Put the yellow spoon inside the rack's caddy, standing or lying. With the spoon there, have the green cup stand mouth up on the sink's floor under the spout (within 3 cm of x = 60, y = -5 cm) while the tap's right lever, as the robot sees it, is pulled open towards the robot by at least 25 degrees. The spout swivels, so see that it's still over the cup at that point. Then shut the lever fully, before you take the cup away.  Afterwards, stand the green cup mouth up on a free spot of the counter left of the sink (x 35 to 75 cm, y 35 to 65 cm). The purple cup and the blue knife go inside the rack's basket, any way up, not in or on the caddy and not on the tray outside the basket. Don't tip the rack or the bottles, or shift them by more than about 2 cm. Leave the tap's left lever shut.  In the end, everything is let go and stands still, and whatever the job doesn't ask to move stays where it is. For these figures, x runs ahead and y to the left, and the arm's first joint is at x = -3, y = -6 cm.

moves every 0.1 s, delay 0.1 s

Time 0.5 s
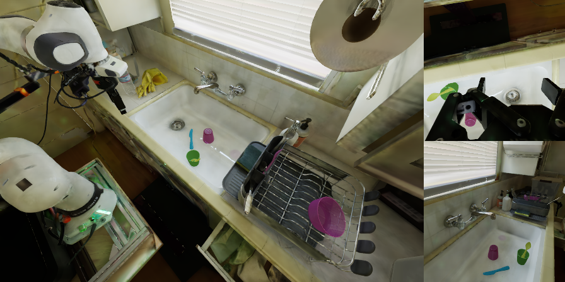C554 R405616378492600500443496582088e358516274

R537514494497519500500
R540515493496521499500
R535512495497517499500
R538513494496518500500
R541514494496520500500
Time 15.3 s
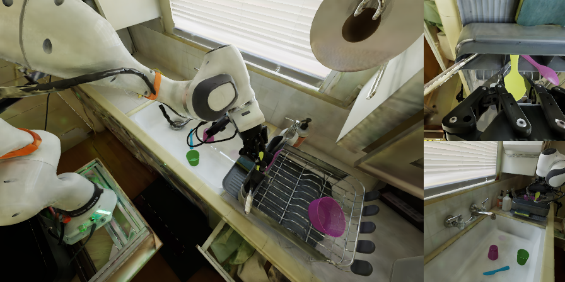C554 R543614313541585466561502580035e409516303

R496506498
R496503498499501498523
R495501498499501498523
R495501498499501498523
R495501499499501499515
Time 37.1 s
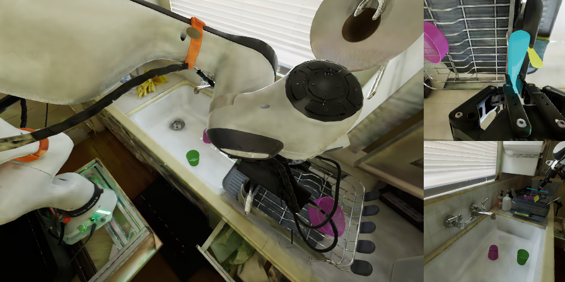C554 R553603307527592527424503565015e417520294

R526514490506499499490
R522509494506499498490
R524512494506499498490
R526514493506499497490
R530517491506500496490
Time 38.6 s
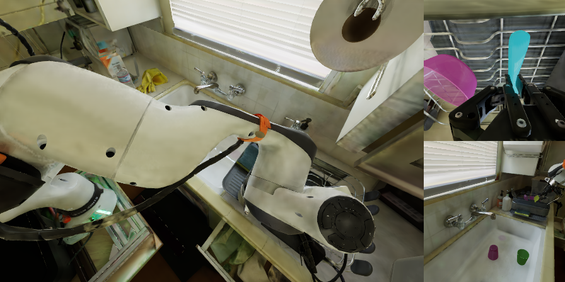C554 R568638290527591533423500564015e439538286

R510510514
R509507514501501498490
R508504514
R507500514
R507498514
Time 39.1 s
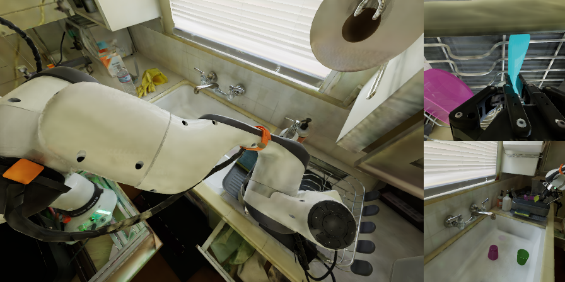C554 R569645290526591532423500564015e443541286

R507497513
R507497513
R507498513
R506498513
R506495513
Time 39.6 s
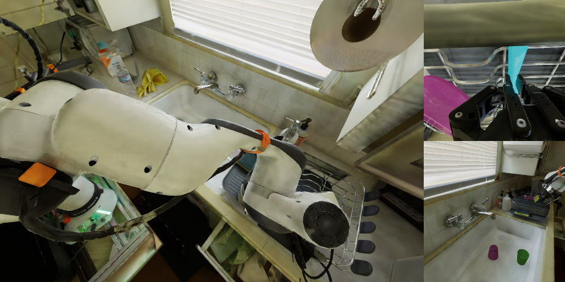C554 R569649290526591531423500564015e444543286

R506494513
R506494513
R506494513502500498517
R506494513502500498517
R506494513502500498517
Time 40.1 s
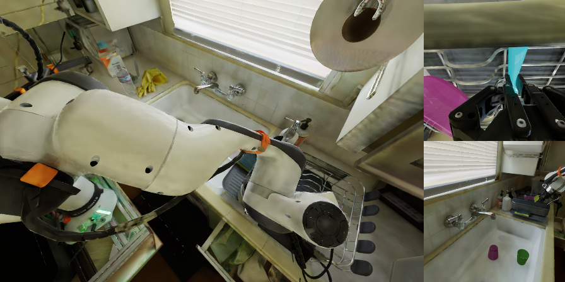C554 R569649290527591531423500564024e444543286

R506493512502501498508
R505493508
R503494504
R501496501
R500497499
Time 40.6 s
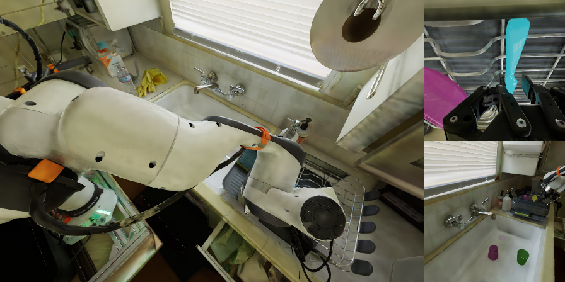C554 R571648294528590533423501564033e444543287

R499498498
R498499498
R498499499
R498499499
R498499498
R498499499
R498499499
R498499499
R498499499
R498499500
R498499500
R498499500
R498500500
R497500501
R497501501
R497501501
R499478499501500500500
R500454497503500499500
R495434500503500499500
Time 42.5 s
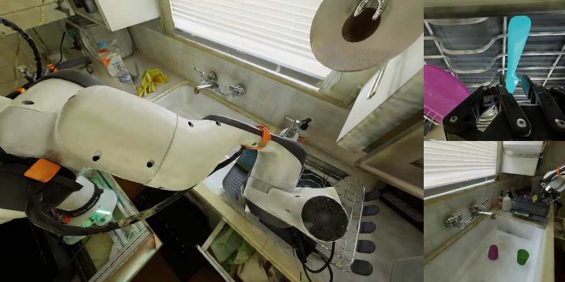C554 R572644293529590533424501564033e442540287

R490423504504500499500
R478427516501500501500
R467437526499501503500
R456448534497501504500
R450454537494501505500
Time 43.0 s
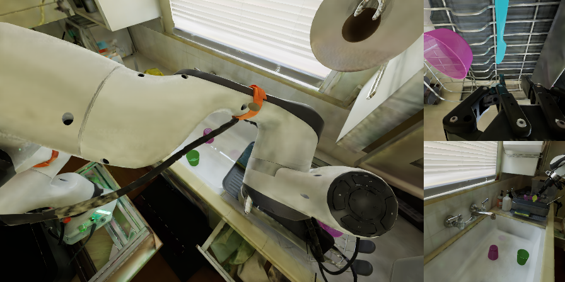C554 R566616298531588536424500565033e431529289

R446458538493501506500
R445459537493502506500
R448471533494501505540
R452482530494501504540
R456492527494500504540
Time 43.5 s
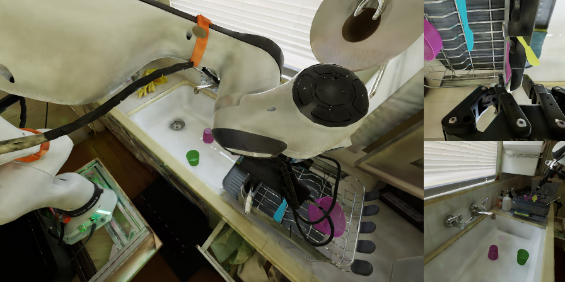C554 R549601314526591531425499566045e415519295

R469499518495500503540
R472505519496500502535
R472510522496499501525
R470514528496498501516
R479510522496499499507
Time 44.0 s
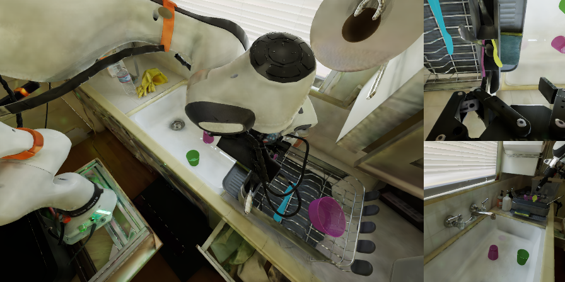C554 R537602324521593529424497565089e406515298

R480511523496499498500
R480512524496499498500
R477515528496499498500
R483512522497499498500
R483513524497499498500
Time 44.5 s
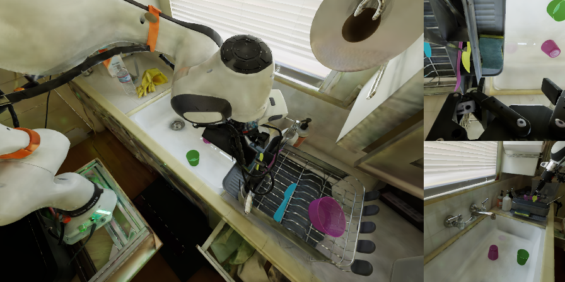C554 R527607334519594528422497563089e401513299

R483515525497499498500
R481518529497499498500
R487514523497499497500
R487516524497499497500
R487518525497499497500
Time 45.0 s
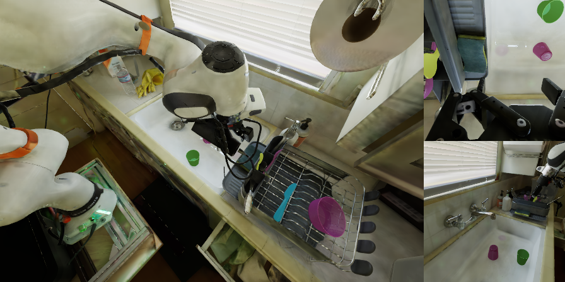C554 R519614344517595527421497562089e398513301

R485522530497499497500
R489517524497499497500
R490519525497499497500
R491521526498499497500
R491525531498499497500
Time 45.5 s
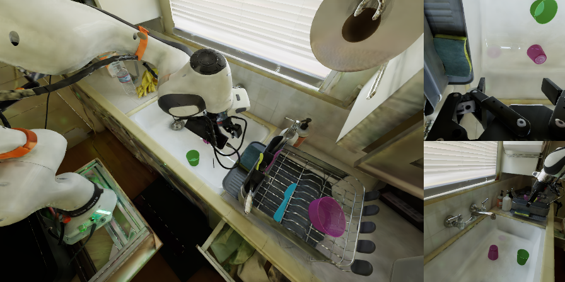C554 R512621353517595526420497561089e397513303

R495521525498499497500
R497524527498499498500
R498528529
R497532533499499498500
R500526528499499497500
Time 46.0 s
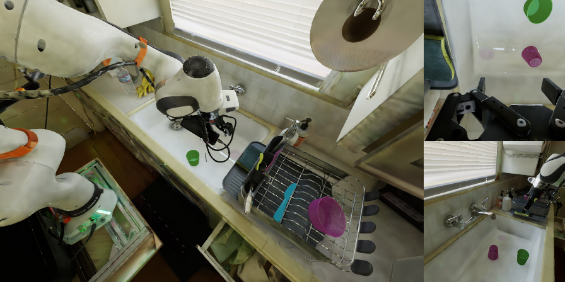C554 R507630362516595525420498560089e400514305

R500528529499498497500
R499529531499498497500
R497533535
R500526530
R499528531
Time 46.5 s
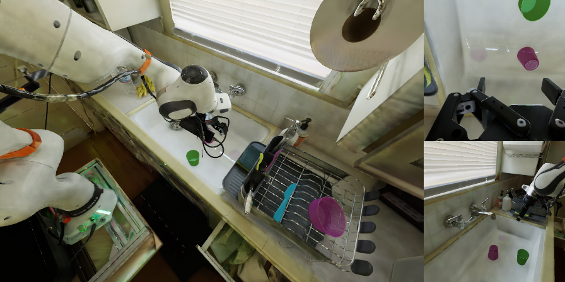C554 R503641371516596524419499559089e405516308

R499529532500498498500
R497533536
R499527531
R499528533
R499530535500498498500
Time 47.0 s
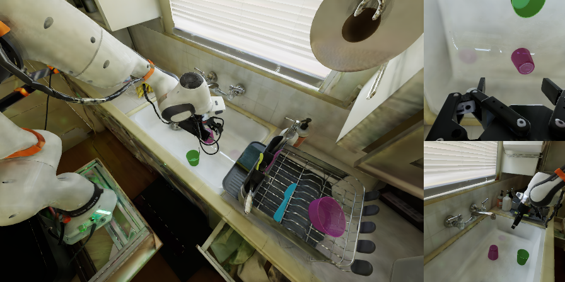C554 R498651379515596524418499558089e412519312

R498533540
R502526534
R503528535
R503530536501498498500
R502534540
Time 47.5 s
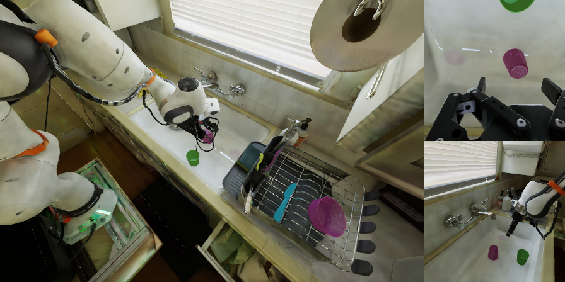C554 R494660388515596523418499557089e418524318

R504528534
R504531535
R504532535500498498500
R504532535
R504530533
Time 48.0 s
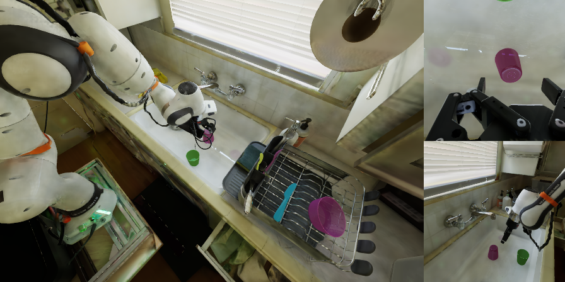C554 R490670397514596523417499555089e423529324

R508528528501499497500
R511525523501499497500
R512522519501499497500
R512519518
R512517517
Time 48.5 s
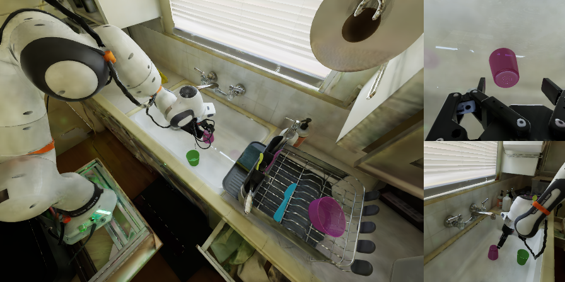C554 R490678401514596523417499555089e426535330

R511515517
R510515517
R509515516
R509514516
R509511515
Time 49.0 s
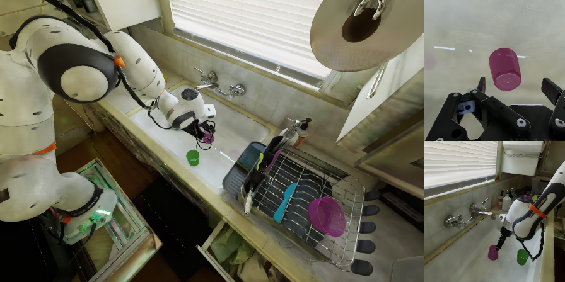C554 R491682403514596523417499555089e428537332

R509509514
R509506513
R508505512
R508505512
R507505512
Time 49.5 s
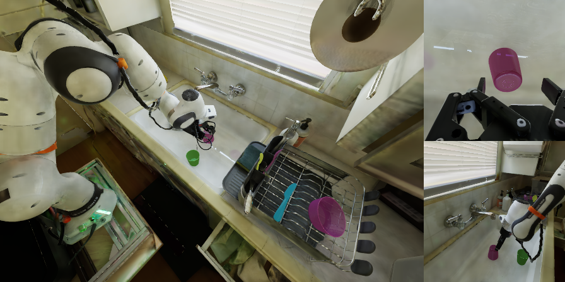C554 R491682403514596523417499555089e429539333

R506506510
R504505507
R503503504
R502501501
hold
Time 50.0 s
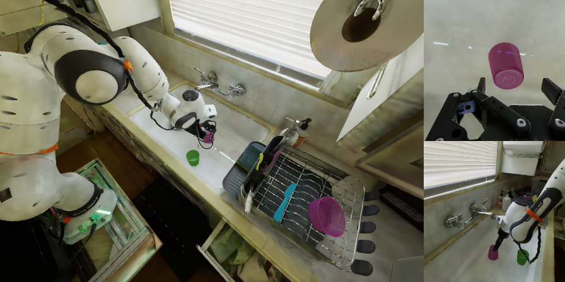C554 R493684406516596524416500554089e430541334

R500498499
R499498499
R499498499
R498498498
R498498498
R498498498
R498498498
R498498498
R500508500
R502518502
R503524504
R505530506
R508531509
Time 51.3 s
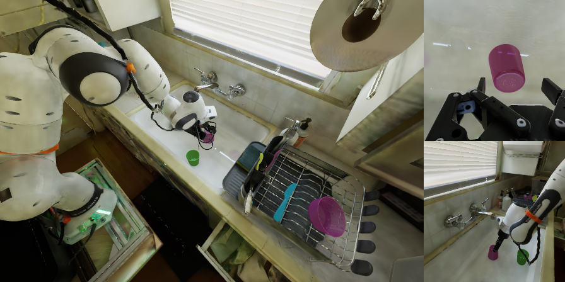C554 R493688406515596524416500554089e431543335

R509532511
R509524510
R508517509
R507510507
R506506506
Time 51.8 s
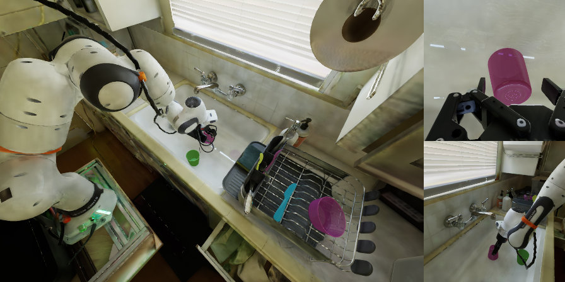C554 R494695407515596524416500555089e434549338

R505505505500500499460
R504505504500500499460
R503506504500500500460
R502505503500500500460
R501503501500500500460
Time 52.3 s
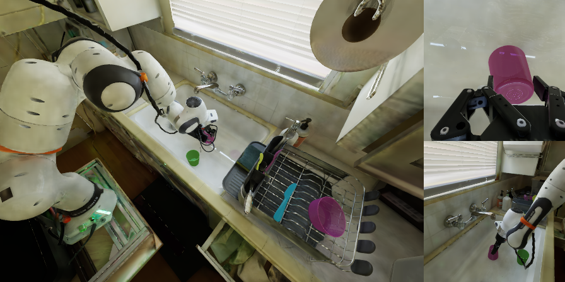C554 R495695409516596524416500554062e434550339

R500503500500500500460
R500502499500500500460
R500503499500500500460
R500502499
R500502499
R500502499
R500502499
R497484493
R494466488
R491449482
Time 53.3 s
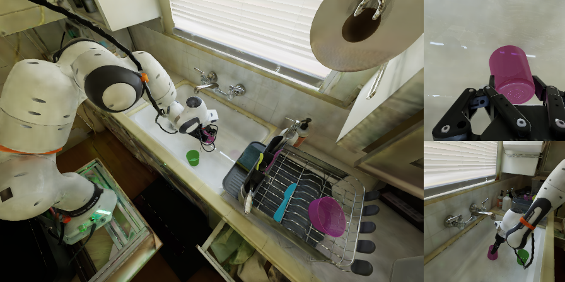C554 R495695409516596524416501554062e433548338

R487433476
R485441477
R483456480498500503490
R482473484498499503490
R483484487498499504490
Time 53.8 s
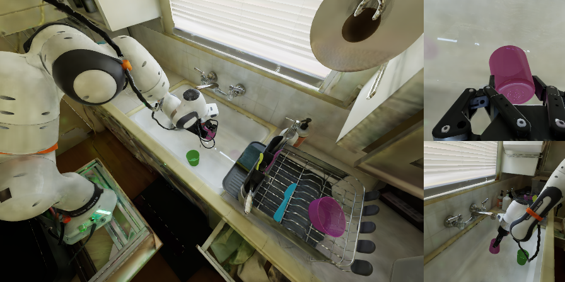C554 R496681406519595525417502555062e429540333

R485488489498499504490
R487488491499499503490
R491487493
R494487495
R497491497
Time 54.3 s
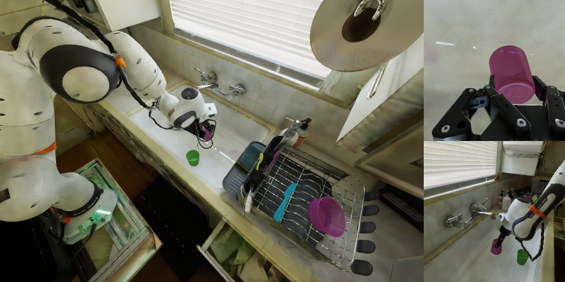C554 R493679403516596524416500555062e428537331

R499496499
hold
R501503501
R502504501
R502503502
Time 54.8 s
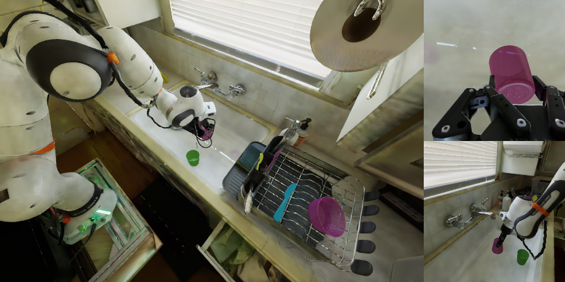C554 R492677403516596524416500554062e426535330

R502503502
R502503502
R502503502
R502503502
R503502503
R503501503
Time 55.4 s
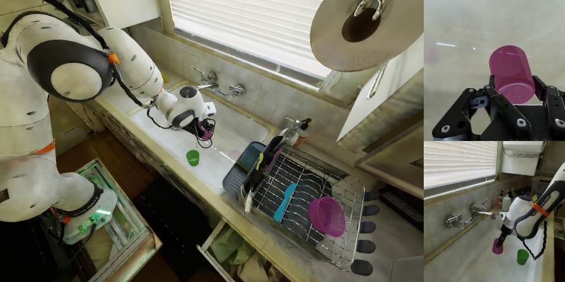C554 R491678402515596523416500554062e427535330

R504500503
R503500503
R502500503
R501500502
hold
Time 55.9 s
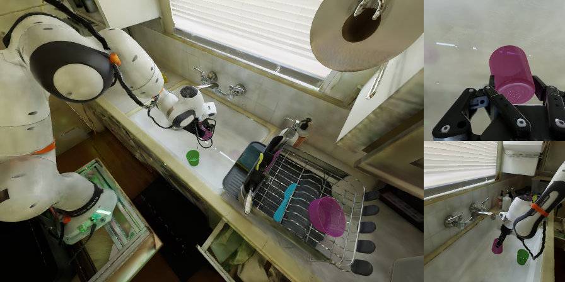C554 R492678403516596524416500554062e427536330

hold
hold
R505482486500506501490
R510464472500512502490
R514446458500516503490
R512435447498519504490
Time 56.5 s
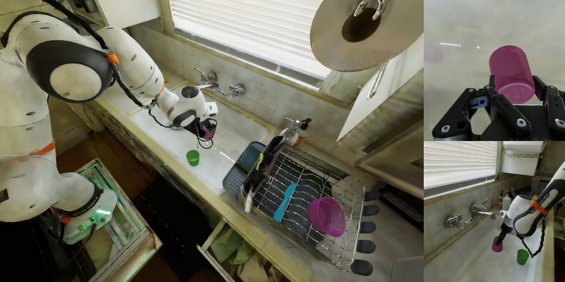C554 R497673400518595525420499560062e425533327

R507430441498520505490
R502430440498520505490
R498432440498521506490
R497434440498521506490
R498436441498521506490
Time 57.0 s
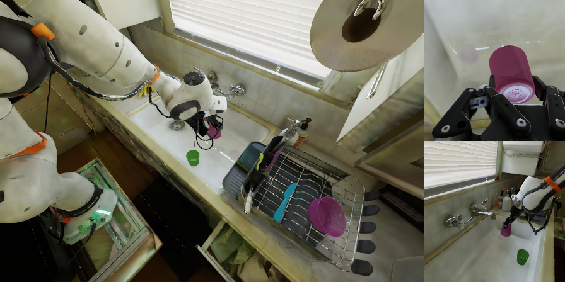C554 R506649382520596521436497577062e413521316

R498437442498521506490
R499438442498521506490
R500438442498521506490
R501438442498522506490
R504438443497522506490
